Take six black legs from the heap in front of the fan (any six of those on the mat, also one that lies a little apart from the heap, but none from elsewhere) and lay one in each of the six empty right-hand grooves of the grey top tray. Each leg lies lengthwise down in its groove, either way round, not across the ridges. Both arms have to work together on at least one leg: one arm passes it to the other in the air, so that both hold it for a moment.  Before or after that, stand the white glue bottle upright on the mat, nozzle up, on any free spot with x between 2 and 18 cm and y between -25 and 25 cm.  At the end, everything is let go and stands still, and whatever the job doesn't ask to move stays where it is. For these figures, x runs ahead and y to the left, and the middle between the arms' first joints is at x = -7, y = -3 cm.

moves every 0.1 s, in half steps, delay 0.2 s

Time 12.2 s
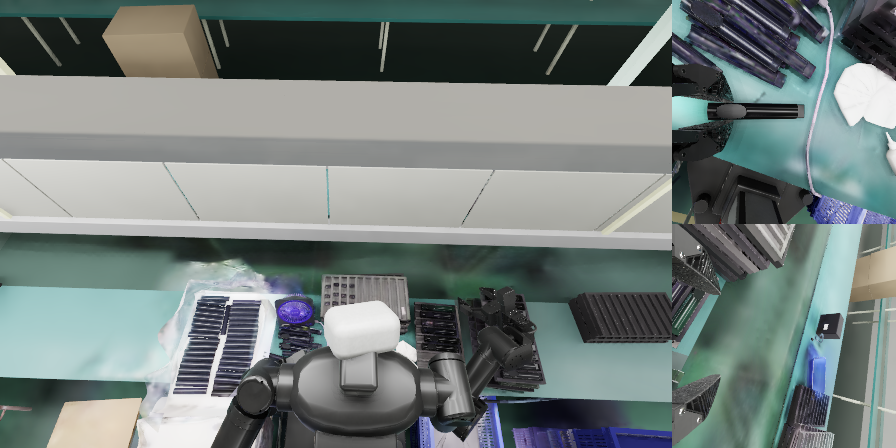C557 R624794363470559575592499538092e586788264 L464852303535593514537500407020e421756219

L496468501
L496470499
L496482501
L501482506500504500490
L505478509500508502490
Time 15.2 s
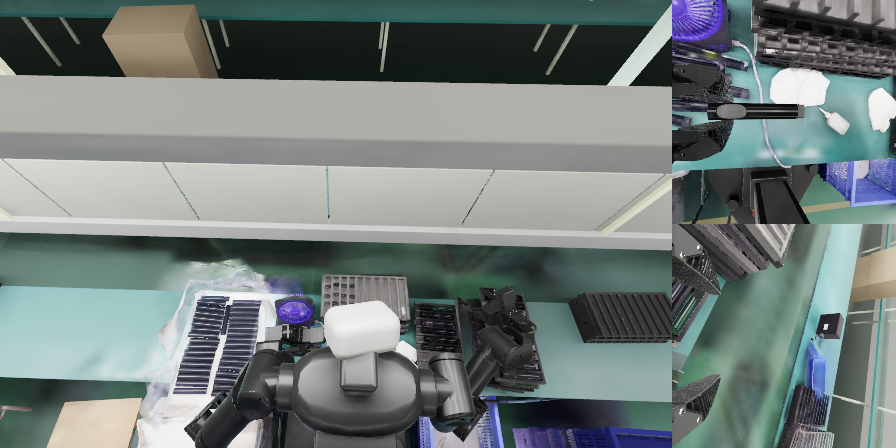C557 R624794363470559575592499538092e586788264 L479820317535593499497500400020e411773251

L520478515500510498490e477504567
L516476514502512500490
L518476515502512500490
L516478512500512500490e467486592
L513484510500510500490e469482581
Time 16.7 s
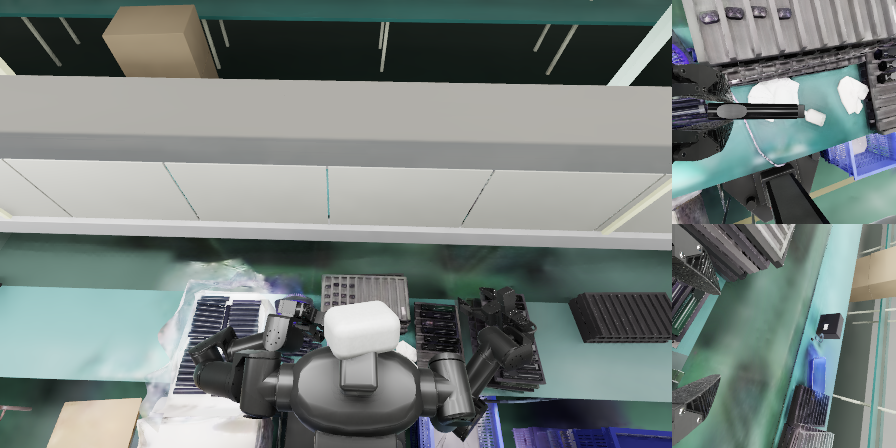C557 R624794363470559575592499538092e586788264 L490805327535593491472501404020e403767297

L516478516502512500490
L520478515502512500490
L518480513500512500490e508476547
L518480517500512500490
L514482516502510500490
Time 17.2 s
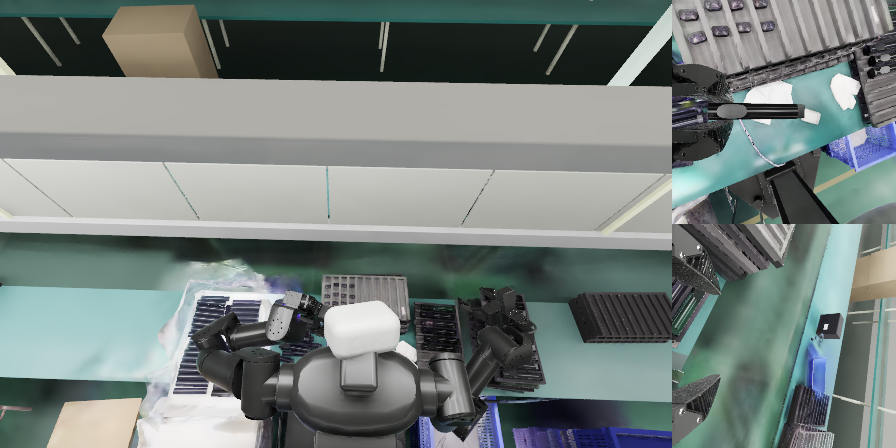C557 R624794363470559575592499538092e586788264 L494800330533594488462501408020e405763307

L516484512500512500490
L518482513500514500490e507472539
L518480519502512500490e506466543
L513480522504512501490
L518484519502514500490
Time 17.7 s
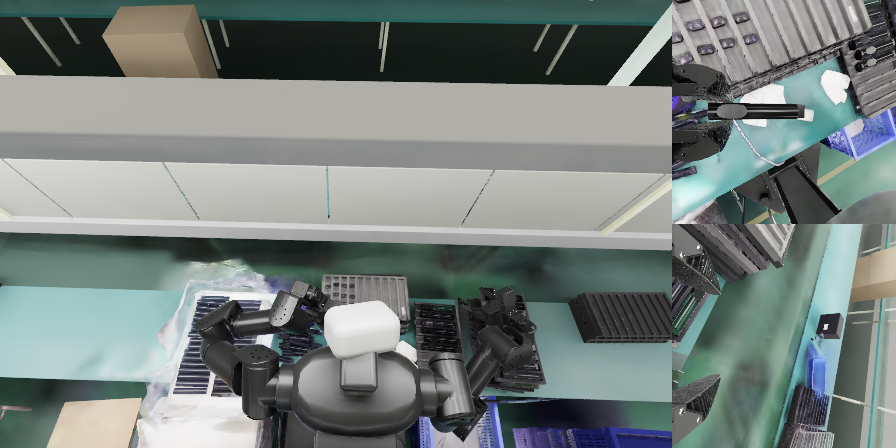C557 R624794363470559575592499538092e586788264 L497796334531594485453502412020e407759316

L518482517500512500490e510474534
L517480521502512500490e507466537
L515484524504514501490
L517486521502516500490
L520484519500514500490e512472532
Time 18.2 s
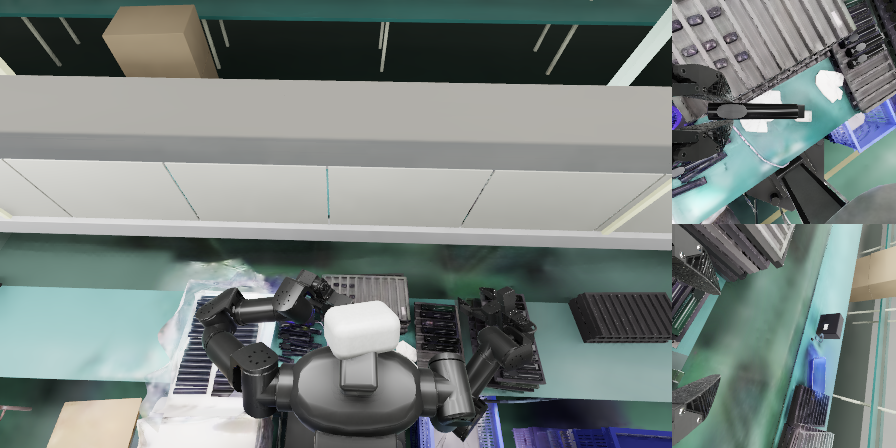C557 R624794363470559575592499538092e586788264 L501792338529594482442502418020e409752323

L521482521500514500490e512462534
L510490515502508500490
L512494514502510500490
L516492514500516500490
L520490519500518500490e512462530
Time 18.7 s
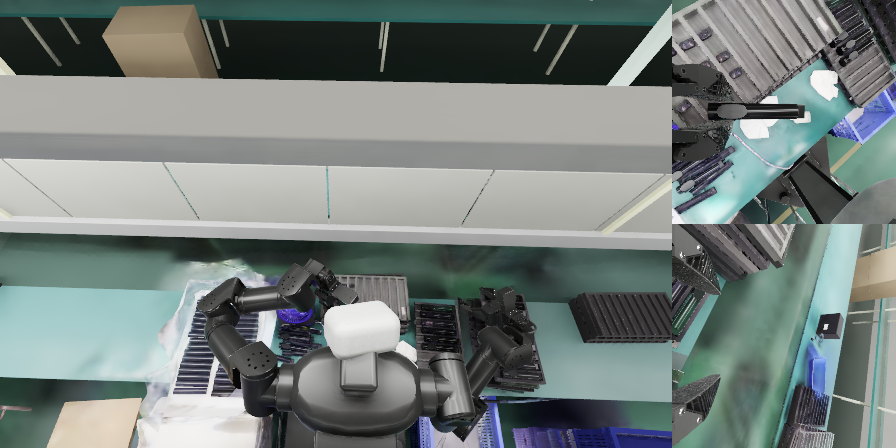C557 R624794363470559575592499538092e586788264 L505789342527594480434503425020e412747329

L519490521502518500490e512452532
L509492521504512503490
L512498518500514502490
L518500517500518502490
L519498521500518502490e519464525
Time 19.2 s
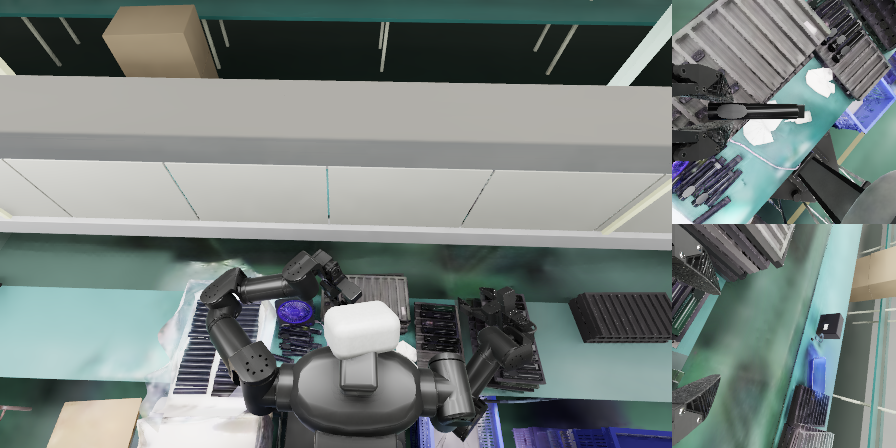C557 R624794363470559575592499538092e586788264 L509786347524594477424504435020e415740334

L520498519500518500490e517456526
L515500526504518503490
L515506522502520502490
L517508521500522500490
L513508520500518500490e522474517
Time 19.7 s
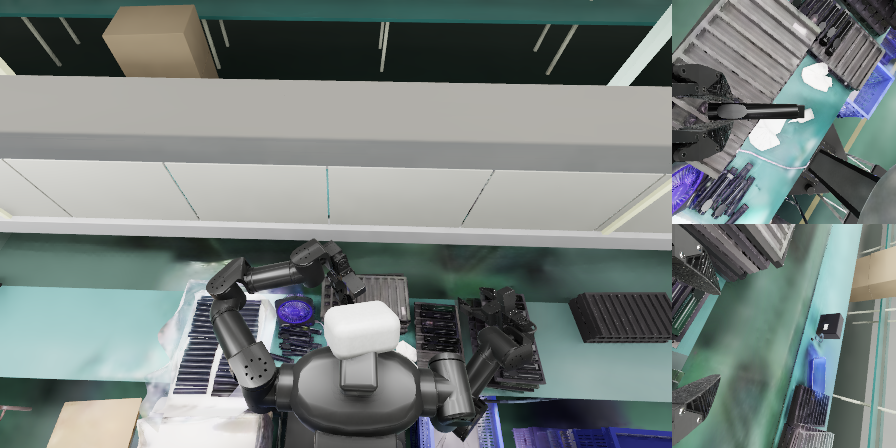C557 R624794363470559575592499538092e586788264 L513786352520595474414504449020e420735339

L514510518500518502490e524468519
L513510524502520502490
L515514522502520502490
L512514518500516502490
L514512518500518502490e530478516
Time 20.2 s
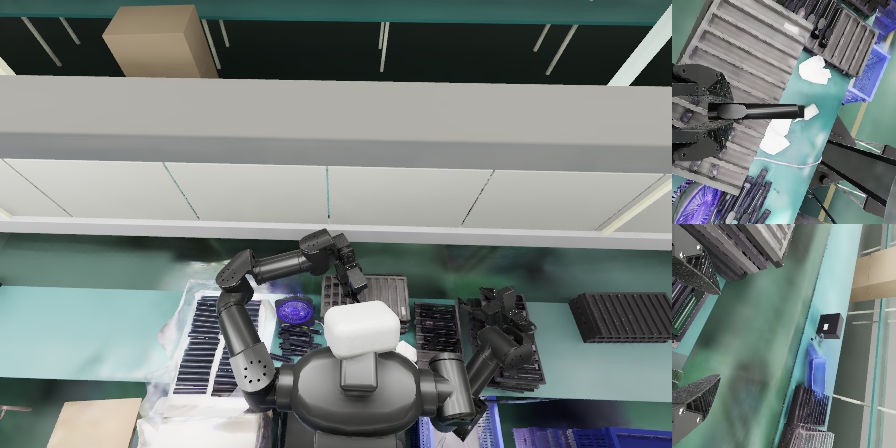C557 R624794363470559575592499538092e586788264 L517788358515595472406505465020e427731343

L514512518500518500490e532472516
L511512522502516502490
L510514517502514502490
L509510511500512502490
L507508509500512502490e523480509
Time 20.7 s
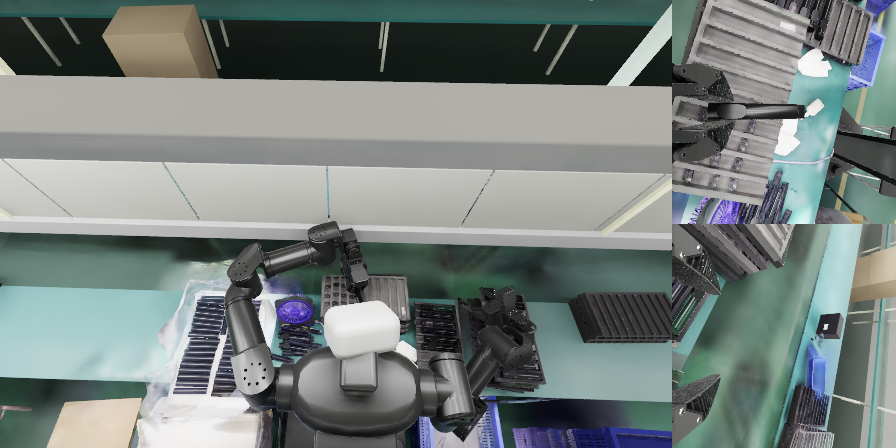C557 R624794363470559575592499538092e586788264 L520790362511595470402505479020e434728346

L509510509500512500490e525474509
L506510513502512502490
L505510511500510502490
L505508507500508502490
L505508507500508500490e520484505
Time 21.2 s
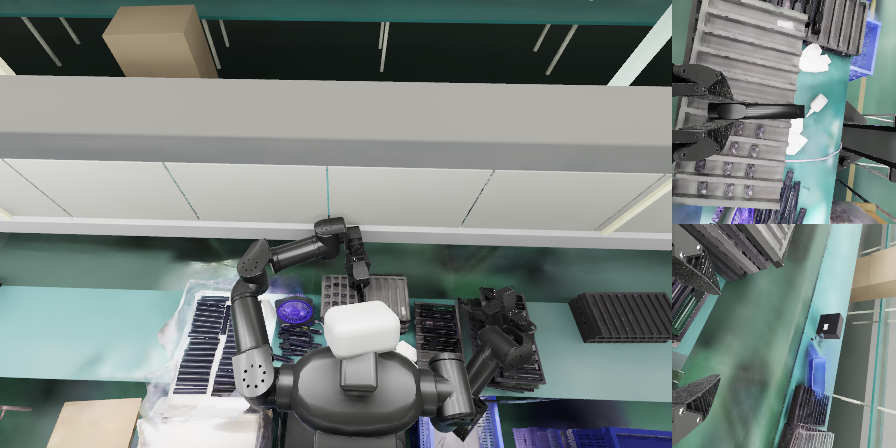C557 R624794363470559575592499538092e586788264 L522792365508595470401505489020e440725348

L505508505500508500490e520480505
L501506508502506502490
L503506506502506502490
L505506505500508502490
L505508507500508502490
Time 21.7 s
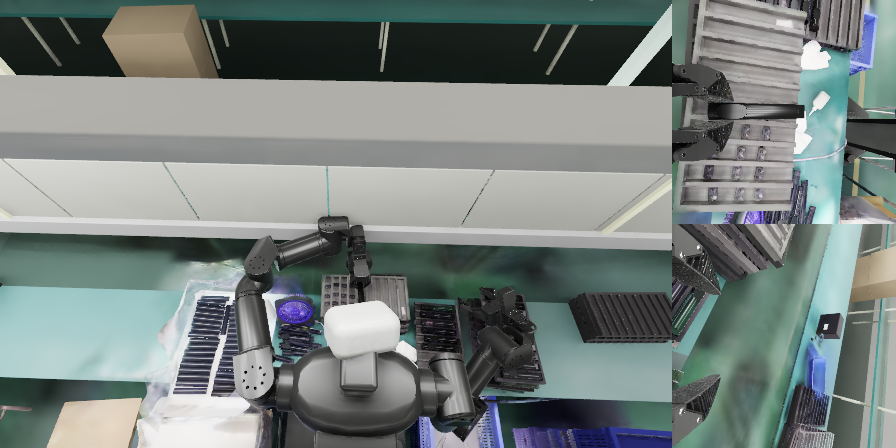C557 R624794363470559575592499538092e586788264 L523793367507595470400506495020e444723349

L505508505500506502490e522486503
L503508505500506502490e520484503
L501506508502508502490
L503508506500508500490
L503508505500506500490
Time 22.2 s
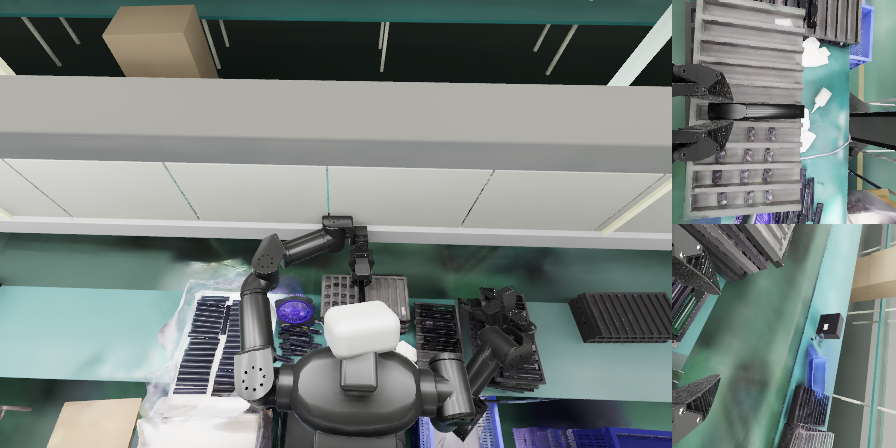C557 R624794363470559575592499538092e586788264 L525793369505595470400505501020e449722350

L502506500
L502504498e508492501
L500504498e506492501
hold
hold
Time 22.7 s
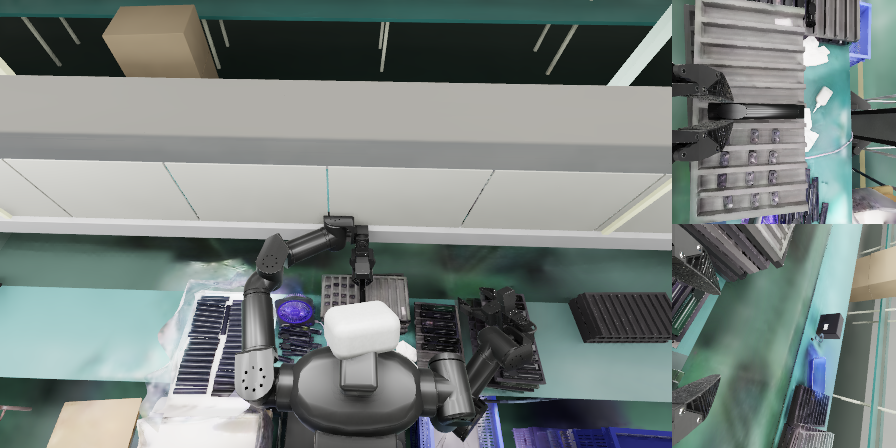C557 R624794363470559575592499538092e586788264 L525794370504595469400506504020e451722350

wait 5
L500504500
L500510500
L498512500
L496514499
L498514500
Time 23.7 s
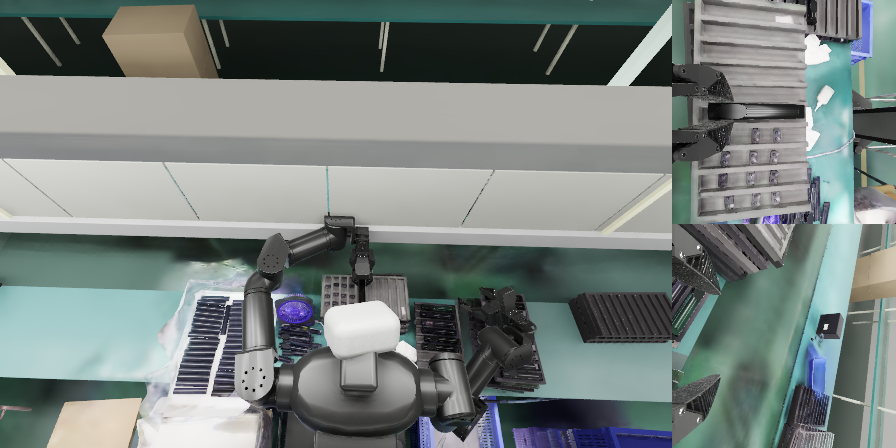C557 R624794363470559575592499538092e586788264 L525795370504595470400505504020e451721350

L498514500
L498512498
L496512499
L496514499e504496501
L498514500e506496501
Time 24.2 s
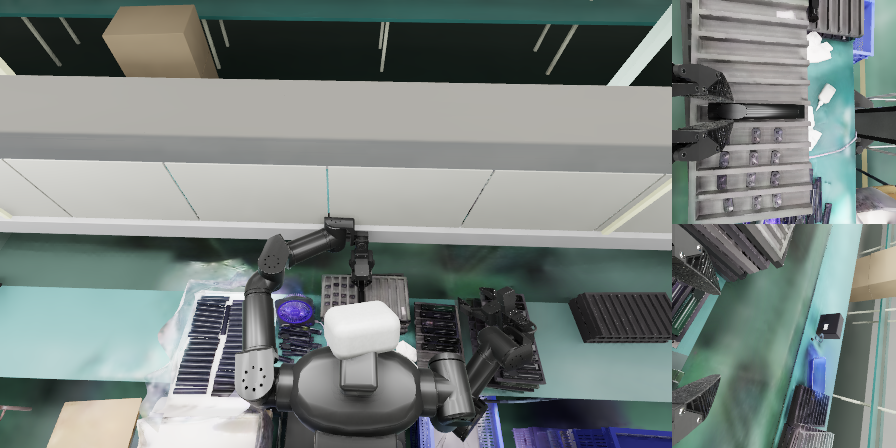C557 R624794363470559575592499538092e586788264 L525798370504595470400505504020e452722350

L496510501
L498510500
L498512500
L498510500
L498506498
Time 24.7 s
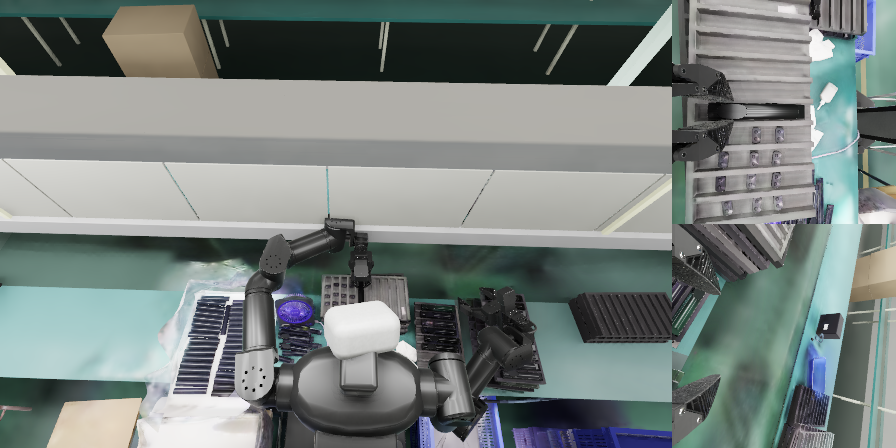C557 R624794363470559575592499538092e586788264 L524800370504595470400505504020e452722350

hold
hold
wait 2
L498502500500500502514
L498500500500500502513
L500500500500500500511
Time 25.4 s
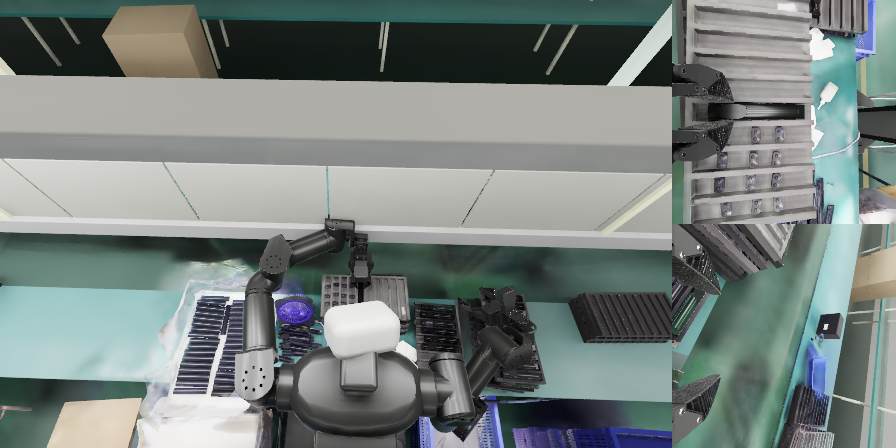C557 R624794363470559575592499538092e586788264 L524801370504595470400505504022e452723350

hold
hold
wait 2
L498488498
L497476495
L494468499
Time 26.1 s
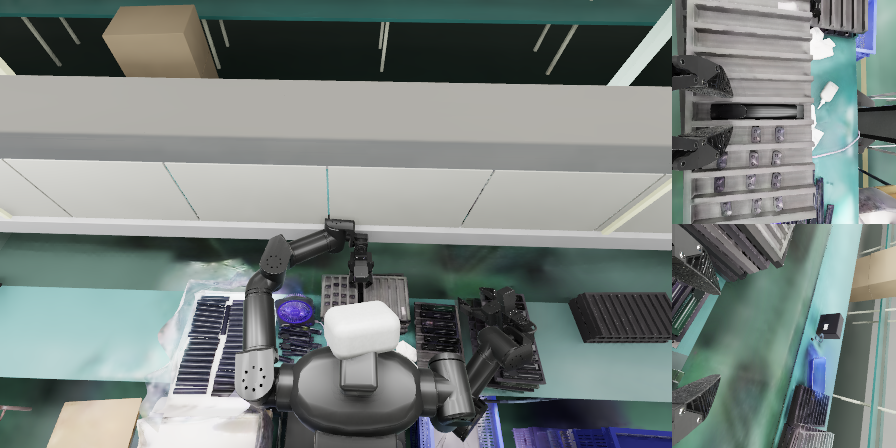C557 R624794363470559575592499538092e586788264 L524801369503595469400505504032e452722350

L496468501
L500478502
L502486502
L502492502
L503492505
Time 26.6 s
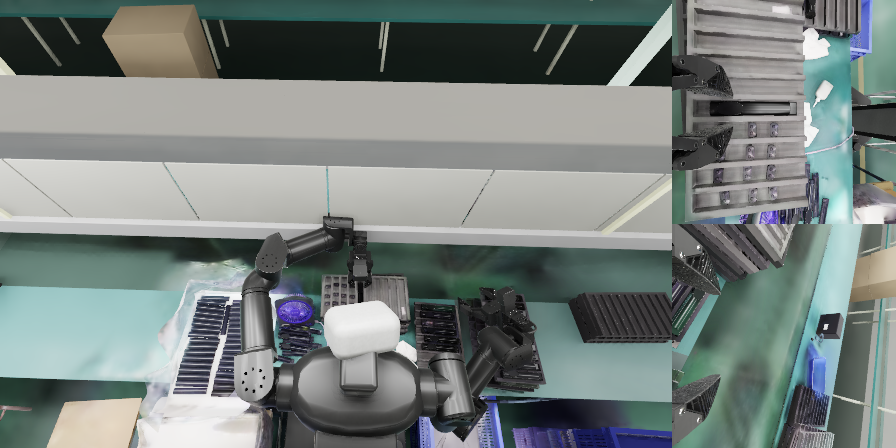C557 R624794363470559575592499538092e586788264 L523797368503595469400504504032e450720350

L503492505
L503492505
L504494503
hold
hold
hold
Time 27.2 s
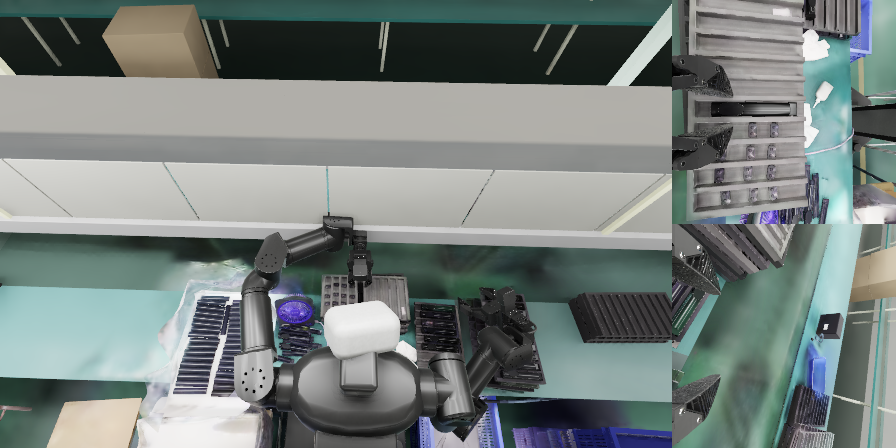C557 R624794363470559575592499538092e586788264 L523796369503595470400505504032e448720350

hold
L496500501e496500499
L484502500500496502500e482500500
L466502497498490502500e462500497
L450504493498488502500e441500492
L437504487498484502500e425500488
L428502480498482502500e410498480
L419502473498480502500e401498470
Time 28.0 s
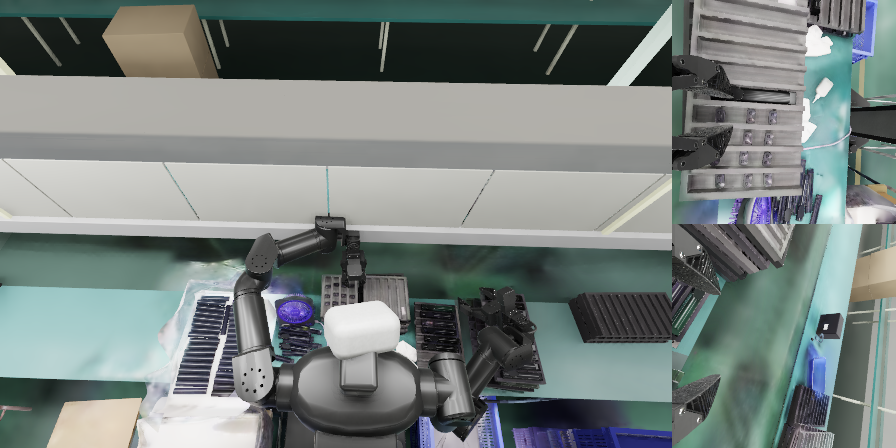C557 R624794363470559575592499538092e586788264 L514796368505595469400503495032e438720348

L414500466500478502500e394498461
L411498458500476502500e388498448
L412494448500474500500e389498439
L415492440500474500500e391498427
L418490432502474500500e398498418
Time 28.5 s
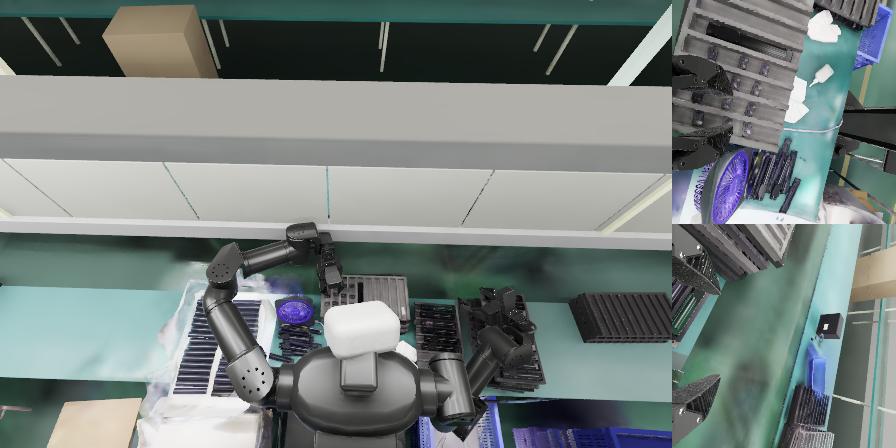C557 R624794363470559575592499538092e586788264 L493796359509595469404501474032e413719337

L427488430502476500500e407496411
L436488425502476500500e418496406
L447486426504476501500e430498406
L455486427504478501500e440498407
L465488433504482499500e451498413
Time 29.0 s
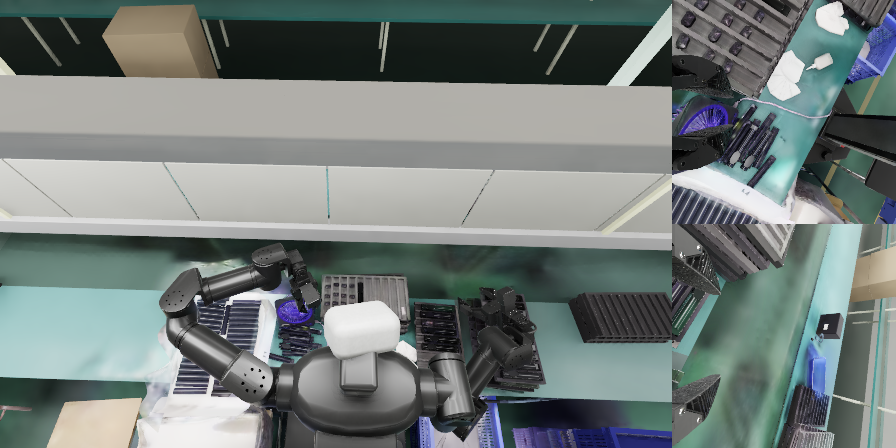C557 R624794363470559575592499538092e586788264 L475793342515595474412500452032e392718317

L472490440504484499500e462498422
L480492451504486501500e472498436
L489494464504490501500e482500453
L495496477e490500470
L497500490e496500487
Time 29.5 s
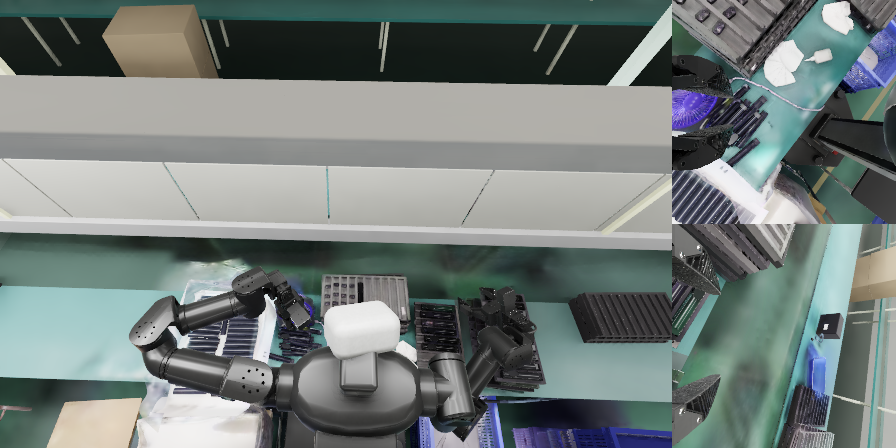C557 R624794363470559575592499538092e586788264 L468791329518596479420502440032e382718300

hold
hold
L501504496
L501504496
L501502496
hold
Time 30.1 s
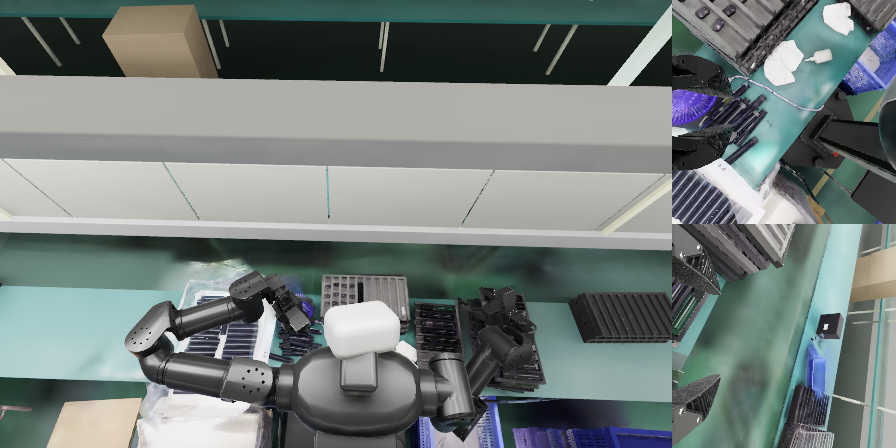C557 R624794363470559575592499538092e586788264 L468790328518596480420502440032e381718297

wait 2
L500512502498494498500e499502496
L495546507497480495500e496508487
L480592511494462497500e493516475
L458634500492448501500e491520462
L429662484493440505500e490520452
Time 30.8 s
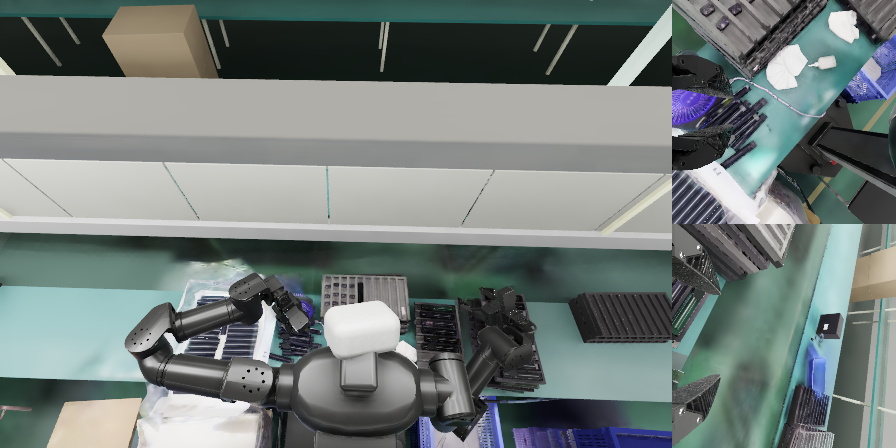C557 R624794363470559575592499538092e586788264 L467799331524596483429505430032e381719294

L400674460494440511500e489516444
L382666435498448518500e491510444
L378644419499458522500e495508451
L394608415497470522500e495506459
L432564438498482514500e498506471
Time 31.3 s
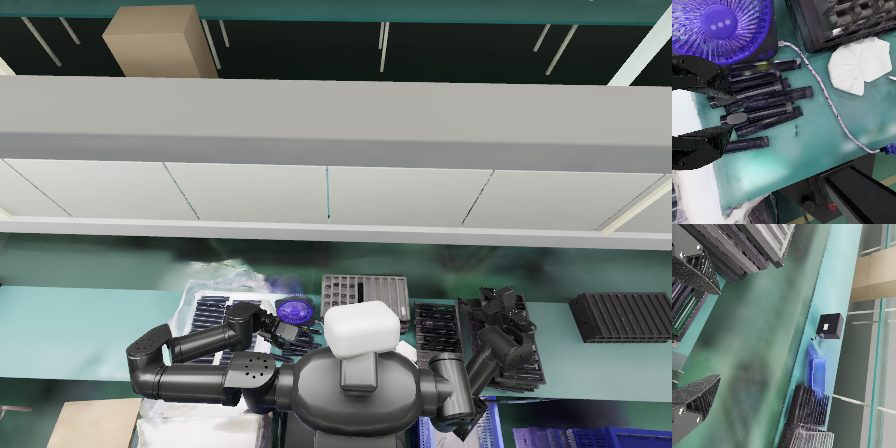C557 R624794363470559575592499538092e586788264 L444838325519598496469503405032e379723283

L474524472497494506500e500502486
L491506493
L497500504
hold
hold
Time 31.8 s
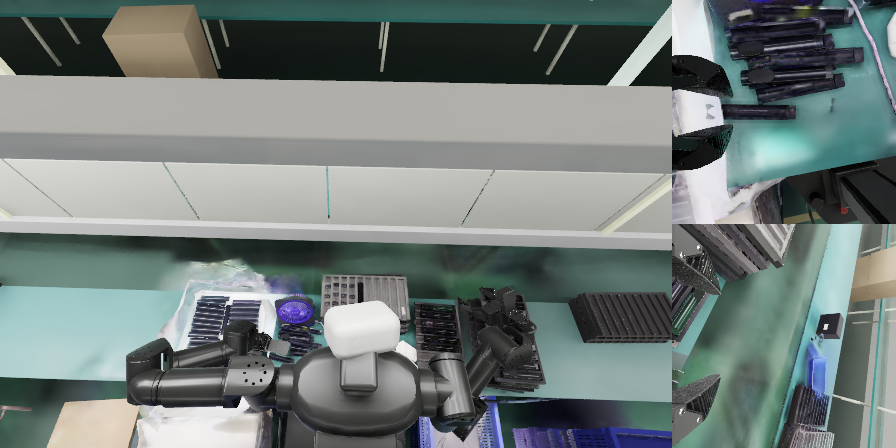C557 R624794363470559575592499538092e586788264 L435846317513599496476500403032e379724279

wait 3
L498506498
L500510498
L500512498
L500512498
L501512496
L503512496
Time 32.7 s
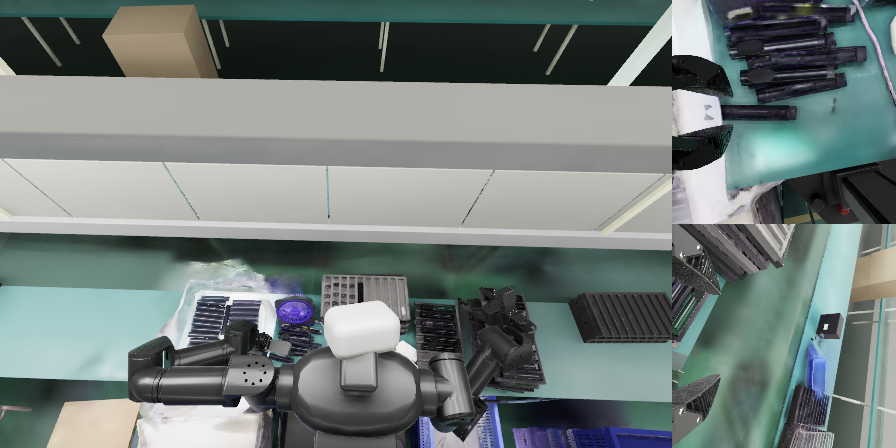C557 R624794363470559575592499538092e586788264 L435848317513599496476499403032e379724281

L501512496
L500510498
L501510496
L501510496
L501512496
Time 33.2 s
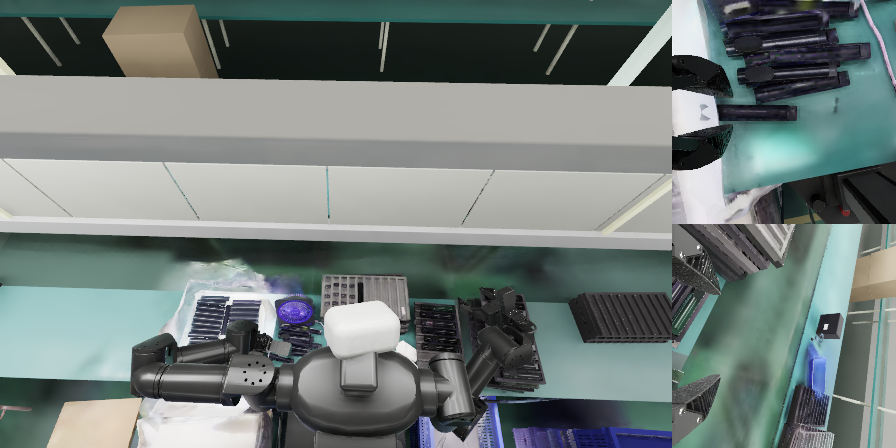C557 R624794363470559575592499538092e586788264 L436850317513599496476500403032e379725284

L500512498
L501510496
L501506496
L501502496
hold
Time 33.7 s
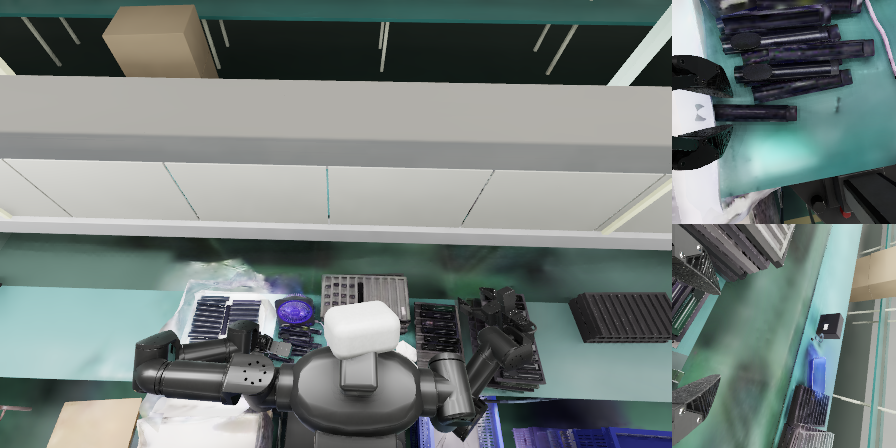C557 R624794363470559575592499538092e586788264 L436852317513599496476499403032e379726286

hold
L498502498500498500476
L499502496500498500476
L499502496500500500482
L500502498500500500489
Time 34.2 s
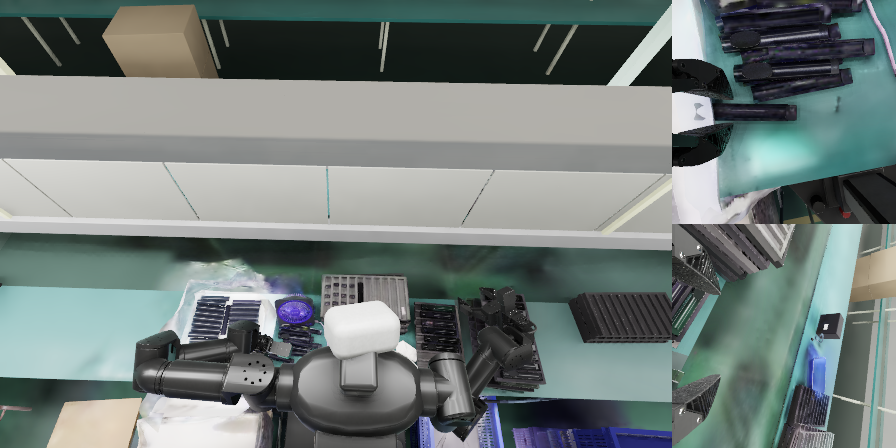C557 R624794363470559575592499538092e586788264 L436852317513599496476499403020e380726286

L509500491500500500489
L520498487500500500489
L531498482
L531498482
L526496485
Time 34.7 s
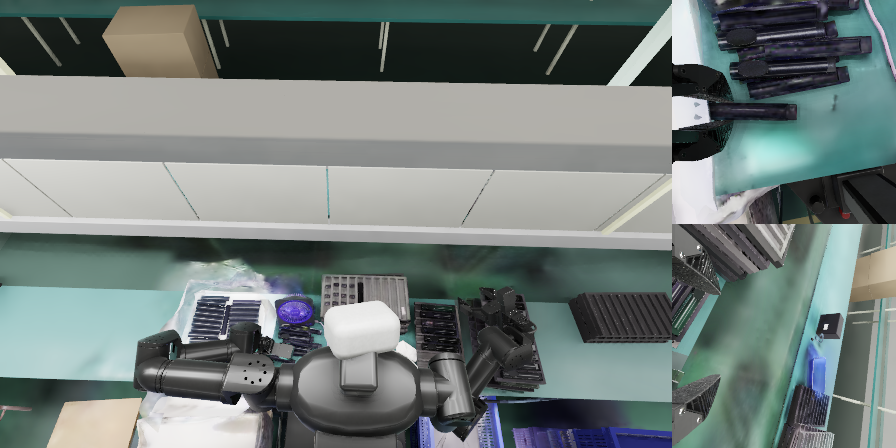C557 R624794363470559575592499538092e586788264 L438852315513599497477500403020e380726287

L517486490
L508474497
L502468502
L501468504
L501480506
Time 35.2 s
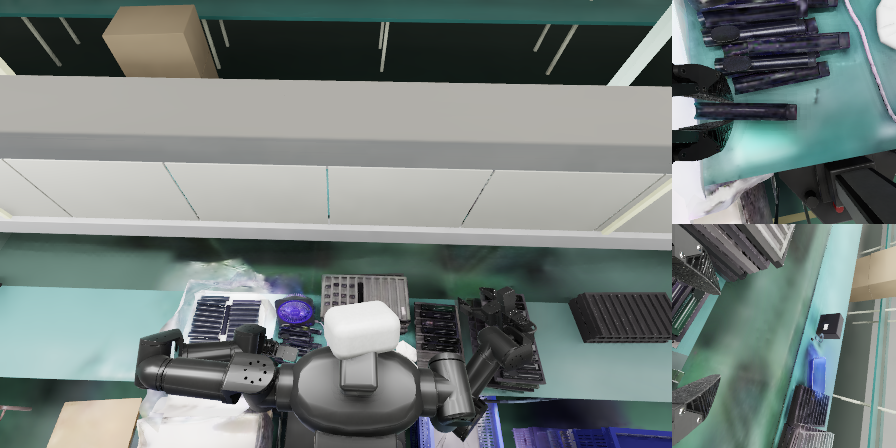C557 R624794363470559575592499538092e586788264 L441849312513599495476499403020e380726287

L501480508
L503472510
L504466513
L502472514
L500486512
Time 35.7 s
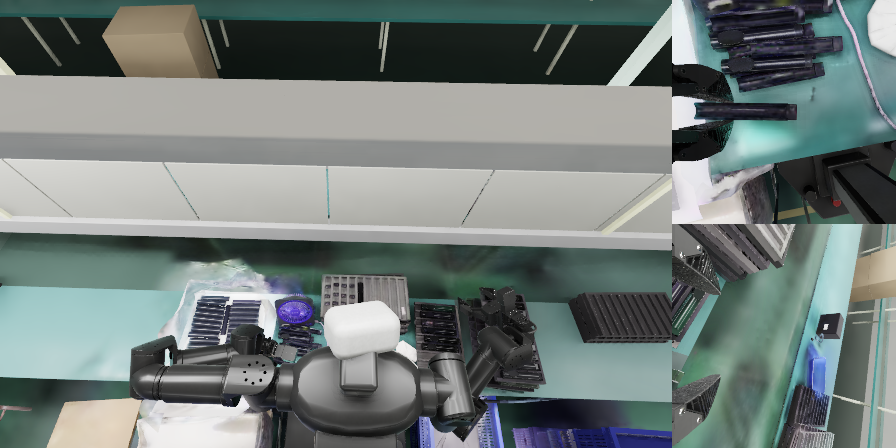C557 R624794363470559575592499538092e586788264 L441843312513599495476498403020e379725281

L503494510
L503496510
L503496510
L501496510
L503496510
L501496508
L501498506
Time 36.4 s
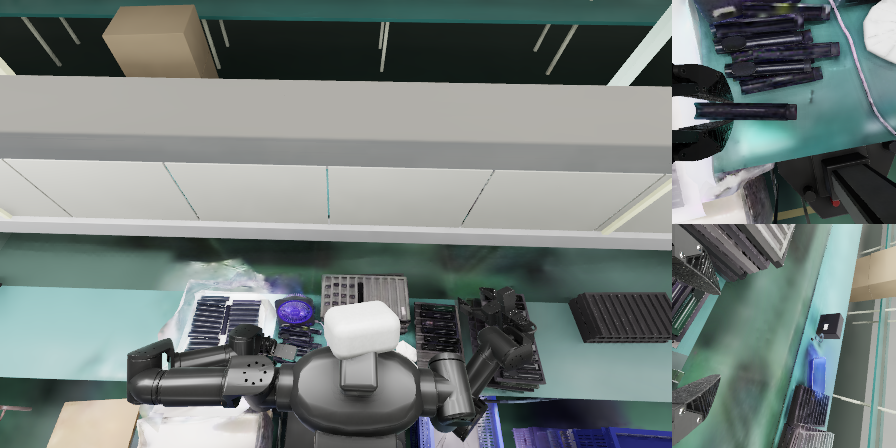C557 R624794363470559575592499538092e586788264 L441841312513599496476499403020e379724279

hold
hold
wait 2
L514488514501502496490e501500506
L550456549500512488490e502500527
L593410585501528480490e505496553
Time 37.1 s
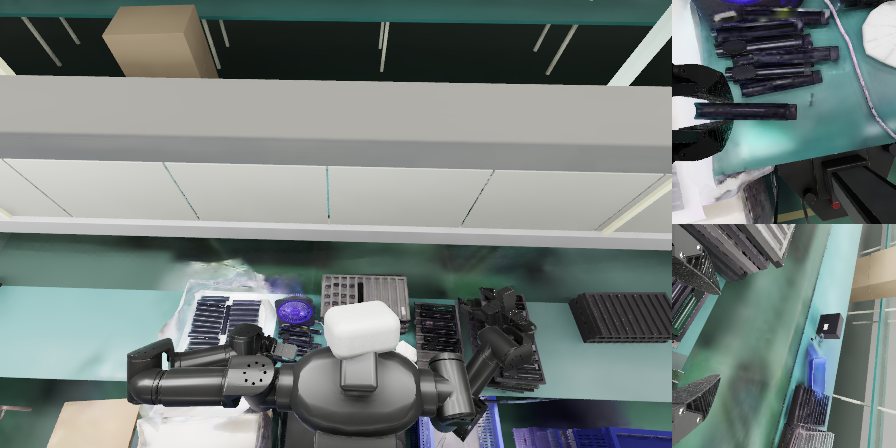C557 R624794363470559575592499538092e586788264 L442840314514599496476500403020e379723282

L624360610505544476490e510490576
L632320601507556477490e515476585
L618298579513564482490e519462583
L588306548515562490490e519454569
L558342522517552496490e517458551
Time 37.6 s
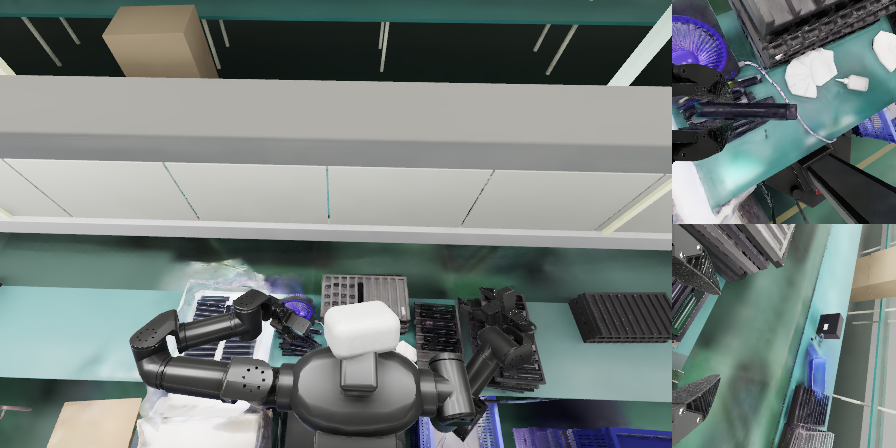C557 R624794363470559575592499538092e586788264 L471805332529595485440506420021e381720295

L531400508512536500490e512472530
L512458504506516501490e504488513
L502490502
hold
hold
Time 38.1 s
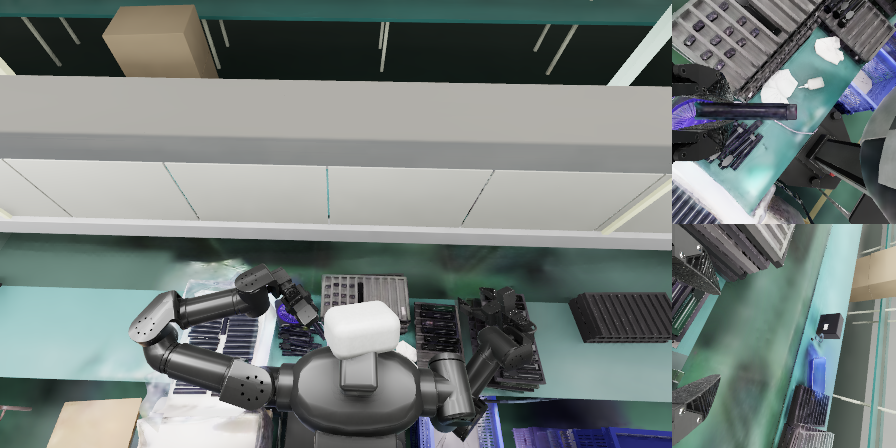C557 R624794363470559575592499538092e586788264 L478783334526595485422512439021e384714305

hold
L501500504e502500502
L507502519502504500490e508498517
L517506537506510501490e519498539
L529510556508514503490e532498561
L543512568508518503490e546498579
L558514579510522503490e561502589
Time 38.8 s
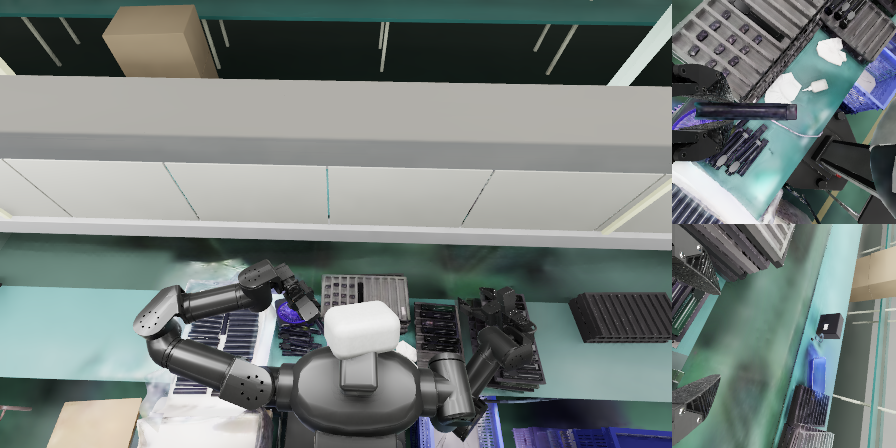C557 R624794363470559575592499538092e586788264 L481784341524596487418513444021e389714312

L576518581512524502490e574508595
L594520577510528499490e590514595
L611522572510530499490e604520593
L625524563510530499490e615526586
L637524547508530497490e623530573
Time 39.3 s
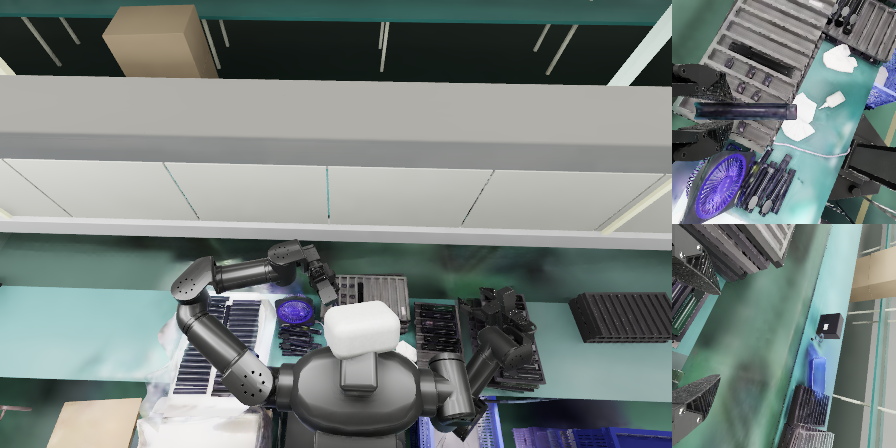C557 R624794363470559575592499538092e586788264 L501787361521597492408517466020e408716333

L641524531509530495490e625534559
L641522515507528495490e625536545
L637520500505526495490e621536533
L628518491503522494490e612534519
L611518483503520494490e600530510
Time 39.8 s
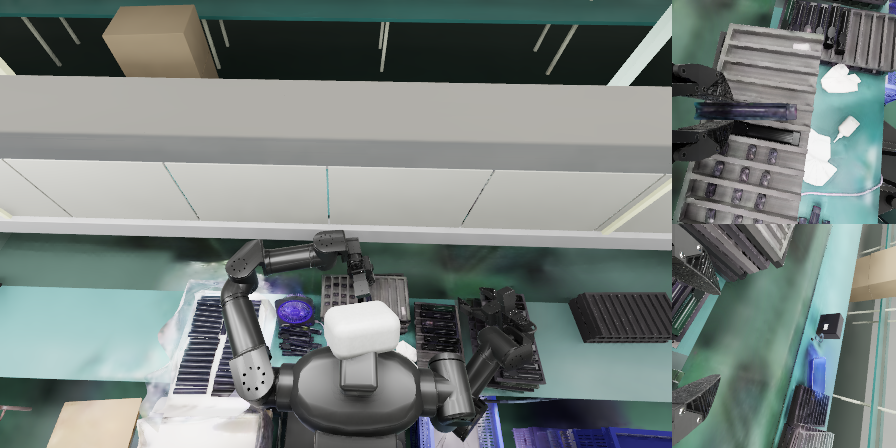C557 R624794363470559575592499538092e586788264 L535792368523597495403522492021e436722347

L590514478501516496490e580524503
L567510479501512496490e561518498
L540506487500506498490e536510499
L517504494e516506498
L504502499
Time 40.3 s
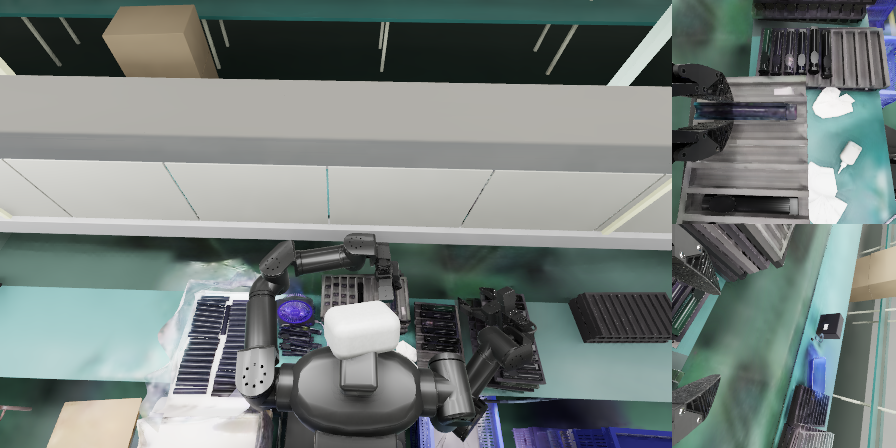C557 R624794363470559575592499538092e586788264 L555795364525597493403525505021e455727349

hold
hold
L500504498
L500504498
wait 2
L500506500
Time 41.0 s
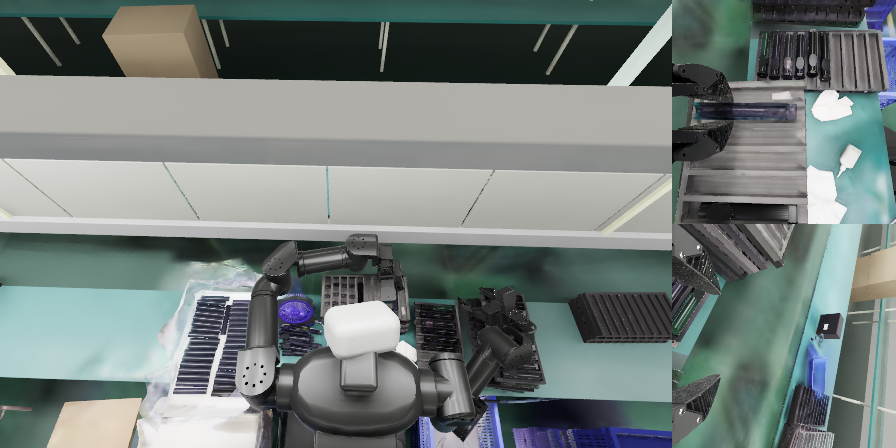C557 R624794363470559575592499538092e586788264 L556795364525597493403525505021e456728349

L500510500
L500512500
L500512498
L498514498
L498516498
L496518497
L496518497
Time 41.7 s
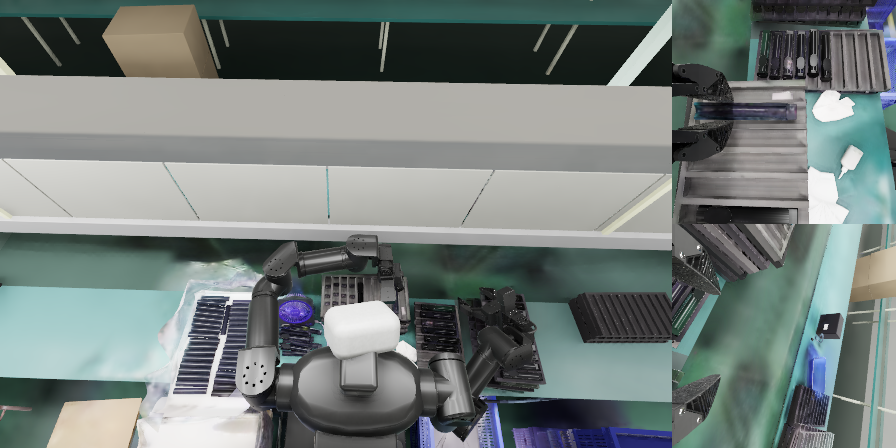C557 R624794363470559575592499538092e586788264 L556797365526596493404526505021e456729349

L496518497
L496518499
L498518498
L498514498
L496510497
